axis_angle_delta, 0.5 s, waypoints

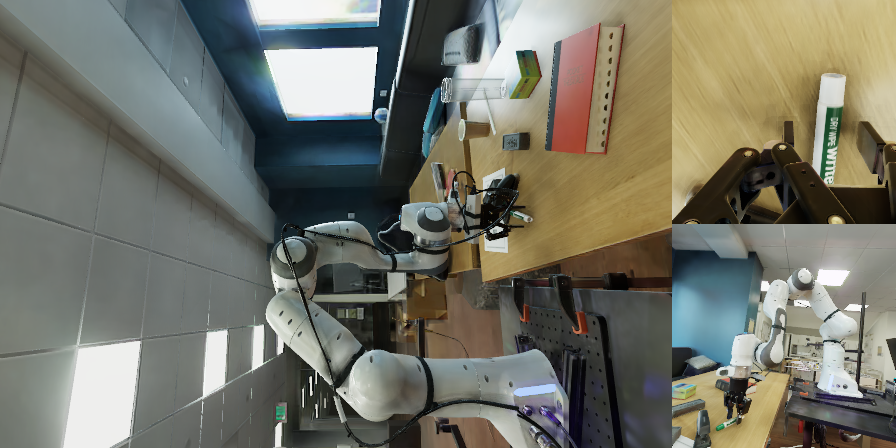R 403 282 17, 0 0 -100, -94 33 0, 51. Camera 208 -823 499, 16 99 5, 0 5 -100

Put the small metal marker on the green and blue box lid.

position: 0.0 0.2 -0.1; rotation: -0.01 -0.06 -1.00 1.1; gripper: 5.2
